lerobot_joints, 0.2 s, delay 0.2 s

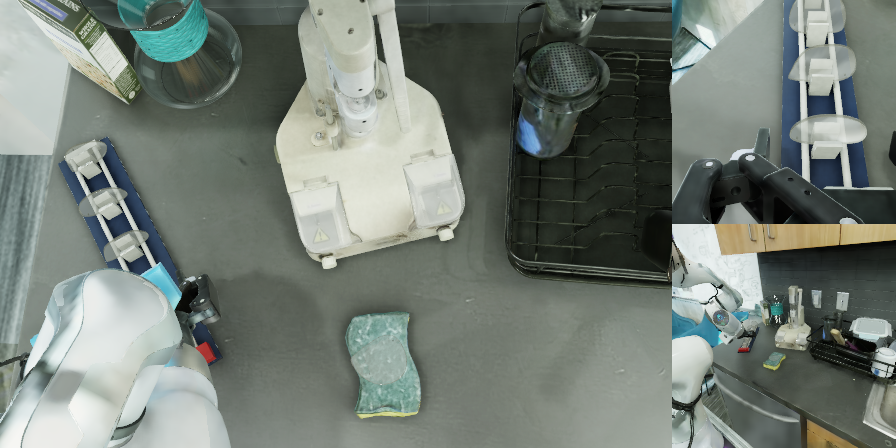R joints 80 22 -46 -132 156 163 39, 511 298 49, 63 40 -67, 52 -85 -2, 87. Camera 323 -10 888, 31 11 -95, 3 -99 -10
{"j1.pos": 80.1, "j2.pos": 22.3, "j3.pos": -45.7, "j4.pos": -131.7, "j5.pos": 155.6, "j6.pos": 162.9, "j7.pos": 38.5, "grip.pos": 98}

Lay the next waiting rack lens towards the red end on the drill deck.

{"j1.pos": 81.6, "j2.pos": 25.2, "j3.pos": -47.0, "j4.pos": -131.1, "j5.pos": 155.4, "j6.pos": 161.8, "j7.pos": 40.0, "grip.pos": 98}
